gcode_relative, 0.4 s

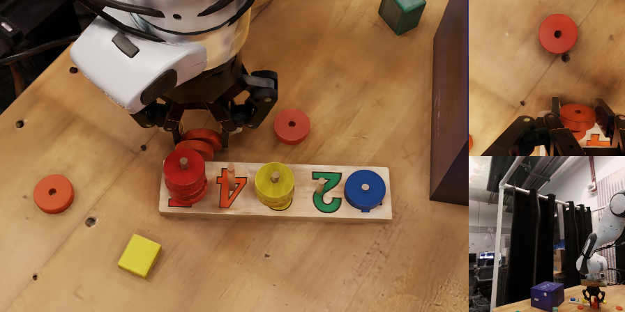R 539 -81 21, -1 0 -100, 75 66 0, 36. Camera 768 -289 581, -30 34 -89, 75 67 0

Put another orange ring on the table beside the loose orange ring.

G91 G1 X-2.9 Y-1.8 Z21.5 A-2.2 B-2.3 C0.2 S0.1
